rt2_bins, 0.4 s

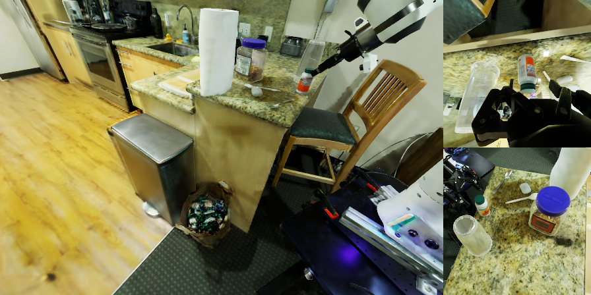R 538 -94 97, 61 22 -76, -33 94 1, 80. Camera 33 632 319, 66 -38 -65, -46 -89 6

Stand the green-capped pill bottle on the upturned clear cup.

0 138 132 115 128 128 128 23
